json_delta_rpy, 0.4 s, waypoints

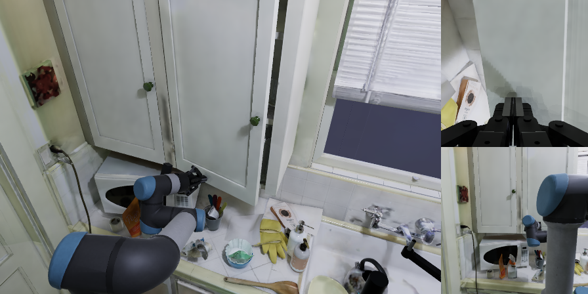R 488 -224 379, 42 -80 -42, 19 -37 91, 1. Camera -410 -16 1192, 78 -24 -58, -30 -96 1

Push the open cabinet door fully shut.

{"arm": {"position": {"x": 6.1, "y": -9.0, "z": 0.8}, "rotation": {"roll": 0.2, "pitch": 0.1, "yaw": -0.6}, "grip": 0.00}}
